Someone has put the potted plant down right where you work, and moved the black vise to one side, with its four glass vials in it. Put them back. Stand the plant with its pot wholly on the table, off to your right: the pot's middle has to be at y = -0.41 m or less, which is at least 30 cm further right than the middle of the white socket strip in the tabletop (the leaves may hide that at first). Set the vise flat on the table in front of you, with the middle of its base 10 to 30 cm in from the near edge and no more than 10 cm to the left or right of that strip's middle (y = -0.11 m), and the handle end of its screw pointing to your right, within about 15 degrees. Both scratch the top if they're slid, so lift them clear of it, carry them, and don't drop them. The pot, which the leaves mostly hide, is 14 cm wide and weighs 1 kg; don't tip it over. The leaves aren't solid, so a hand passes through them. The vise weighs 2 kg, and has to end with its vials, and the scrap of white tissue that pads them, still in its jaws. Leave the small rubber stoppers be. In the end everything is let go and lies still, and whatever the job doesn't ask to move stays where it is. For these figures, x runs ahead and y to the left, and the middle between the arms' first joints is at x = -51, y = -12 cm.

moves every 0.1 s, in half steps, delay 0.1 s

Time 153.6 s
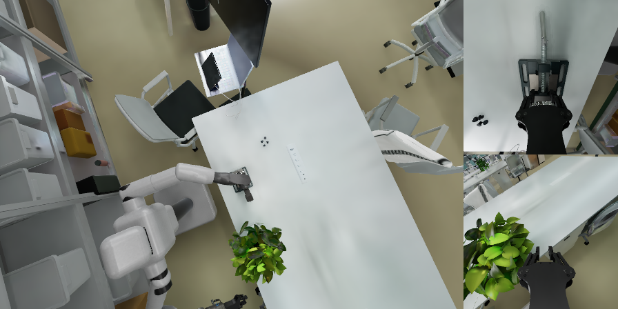C585 R517769071584554495479524405024e391767056 L518821232502600497406501465040e441731246

L496424500
L496422500
L497454501
L496490502
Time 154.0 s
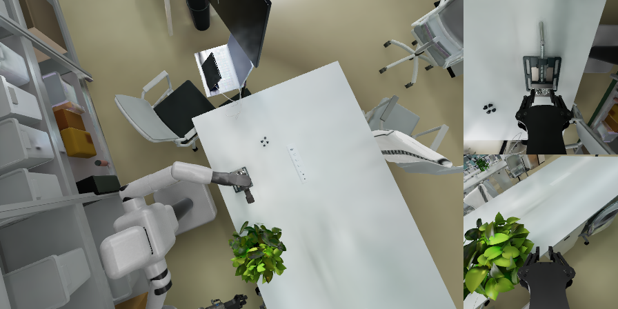C585 R517769071584554495479524405024e391767056 L518806232502600497406501465040e439723247

L493510500
L493510500
L493510500
L493510500
L493508500
L496504500
